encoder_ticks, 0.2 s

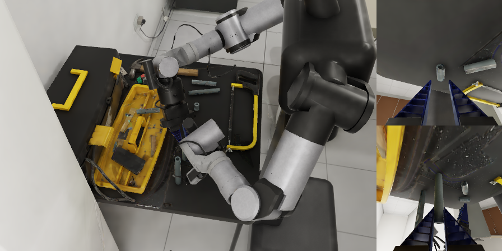R joints -62 -12 44 -49 -79 79 -1, 330 73 101, -29 44 -85, -83 -56 0, 19. L joints -22 43 -44 -107 61 87 6, 169 134 45, -28 -19 -94, 56 -83 0, 38. Camera 190 763 1080, 11 -62 -78, -98 -19 1
1346,1913,2551,1488,1146,2950,2042,19,1795,2535,1550,826,2737,3040,2111,38

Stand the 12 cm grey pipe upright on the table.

1345,1913,2550,1489,1149,2953,2041,6,1795,2535,1550,826,2737,3040,2111,38
